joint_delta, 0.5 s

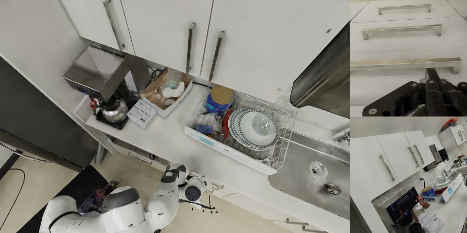R joints -48 49 19 -117 15 179 -64, 554 -280 -56, 34 6 -94, -18 98 0, 0. Camera 338 -293 1185, 34 29 -89, 64 -77 -1

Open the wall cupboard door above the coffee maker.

R647252409355538415688499
